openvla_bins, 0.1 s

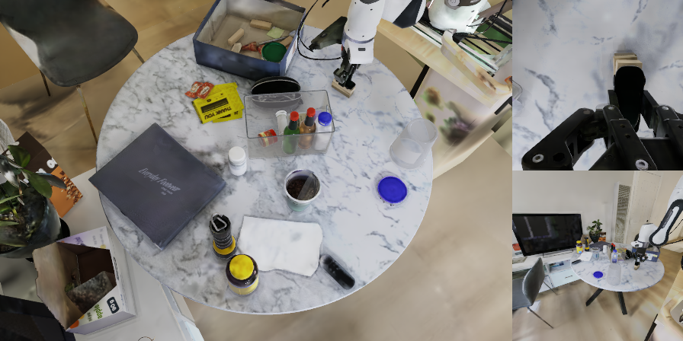R 291 -295 1307, 0 45 89, 70 -64 32, 29. Camera 1094, 0 -45 -89

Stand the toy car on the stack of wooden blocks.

128 128 128 128 128 127 13
